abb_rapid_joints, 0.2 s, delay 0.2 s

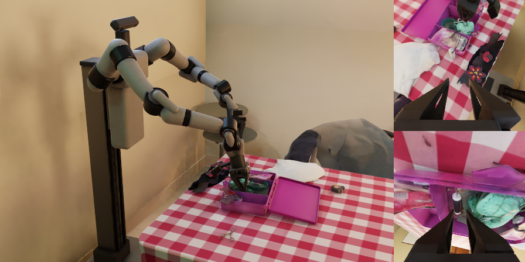R joints -47 15 -45 -54 -107 -57 -32, 562 -162 44, 28 -12 -95, -11 98 -16, 25. L joints -26 60 -38 -120 30 37 -32, 455 110 136, 28 -58 -76, -90 -43 0, 42. Camera 906 -1659 837, -32 88 -34, 94 34 0
T_ROB_R: MoveAbsJ [-46.9,14.7,-44.8,-53.7,-106.9,-57.1,-32.2], vmax, fine, tool0;
T_ROB_R: g_MoveTo 24.9;
T_ROB_L: MoveAbsJ [-25.8,60.0,-38.0,-119.9,30.5,37.3,-32.0], vmax, fine, tool0;
T_ROB_L: g_MoveTo 41.8;

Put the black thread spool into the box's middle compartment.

T_ROB_R: MoveAbsJ [-50.2,34.6,-53.7,-81.7,-79.1,-54.8,-51.5], vmax, fine, tool0;
T_ROB_R: g_MoveTo 24.7;
T_ROB_L: g_MoveTo 42.4;
